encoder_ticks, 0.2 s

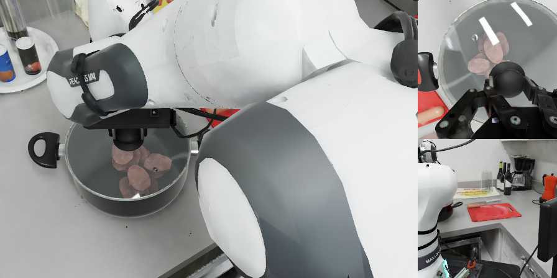R joints 25 15 0 -122 -2 137 27, 517 248 149, 0 0 -100, 0 100 0, 47. Camera 9 199 857, 57 -12 -81, -6 -99 10
2337,2222,2050,662,2030,3604,2352,47

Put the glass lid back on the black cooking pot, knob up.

2337,2222,2050,662,2030,3604,2352,14
